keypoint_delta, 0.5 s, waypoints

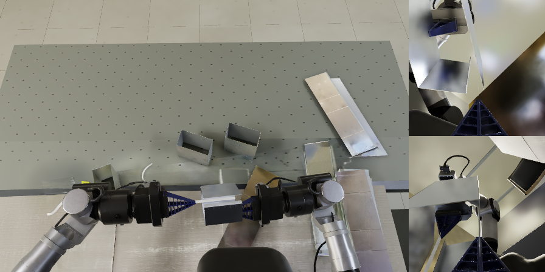R 72 960 250, -99 -1 -11, 7 72 -70, 2. L -35 859 247, 100 1 9, -6 -73 68, 0. Camera 1174, 0 89 46, 100 0 0

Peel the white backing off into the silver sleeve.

R500500500500503497500497503 L468501496500499501500499501
